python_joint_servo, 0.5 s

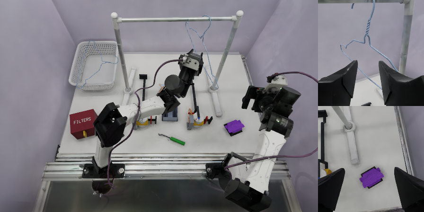R joints -30 48 62 -45 -19 -11, 244 -383 275, 86 -11 -50, -13 -99 0, 86. L joints -57 111 89 52 -28 16, 389 -124 405, 81 -39 43, -42 -91 -2, 39. Camera -177 35 956, 50 0 -87, 0 -100 0
right.servo_j([-0.521, 0.834, 1.080, -0.787, -0.337, -0.193])
right.gripper.move(0.086)
left.servo_j([-0.992, 1.934, 1.545, 0.904, -0.484, 0.278])
left.gripper.move(0.039)

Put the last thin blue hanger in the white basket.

left.servo_j([-0.974, 1.978, 1.638, 0.871, -0.475, 0.257])
left.gripper.move(0.040)
